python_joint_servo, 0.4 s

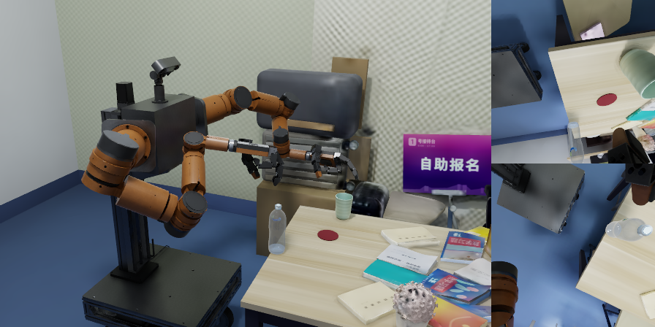R joints 155 -101 28 97 -25 -101 -129, 542 -92 318, 0 0 -100, -96 28 0, 60, tips -95 -71 151, -109 -132 154, -87 -153 152, -37 -91 43, -19 -109 34. L joints -117 -26 -35 114 37 -67 30, 714 371 174, 8 -81 -58, 84 37 -41, 137, tips -93 51 165, -169 197 130, -146 221 126, -37 90 43, -19 109 35. Torso joints 482. Base. Head 0 49. Camera 1045 -1566 947, -34 87 -34, 93 37 0
right.servo_j([2.706, -1.758, 0.482, 1.699, -0.433, -1.757, -2.260])
right.gripper.move(0.060)
right.move_thumb(-0.095, -0.071, 0.151)
right.move_index(-0.109, -0.132, 0.154)
right.move_middle(-0.087, -0.153, 0.152)
right.move_ring(-0.037, -0.091, 0.043)
right.move_little(-0.019, -0.109, 0.034)
left.servo_j([-2.038, -0.459, -0.615, 1.997, 0.650, -1.161, 0.524])
left.gripper.move(0.137)
left.move_thumb(-0.093, 0.051, 0.165)
left.move_index(-0.169, 0.197, 0.130)
left.move_middle(-0.146, 0.221, 0.126)
left.move_ring(-0.037, 0.090, 0.043)
left.move_little(-0.019, 0.109, 0.035)
torso.move(0.482)
base.move(0.000, 0.000, 0.000)
head.move(0.000, 0.851)

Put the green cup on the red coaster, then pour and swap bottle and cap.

right.move_thumb(-0.095, -0.071, 0.152)
right.move_index(-0.108, -0.131, 0.154)
right.move_middle(-0.086, -0.152, 0.152)
right.move_ring(-0.038, -0.091, 0.042)
left.gripper.move(0.136)
left.move_thumb(-0.094, 0.051, 0.165)
left.move_index(-0.170, 0.197, 0.130)
left.move_middle(-0.147, 0.221, 0.125)
left.move_little(-0.019, 0.109, 0.034)
base.move(0.020, -0.003, 0.000)
head.move(0.000, 0.849)
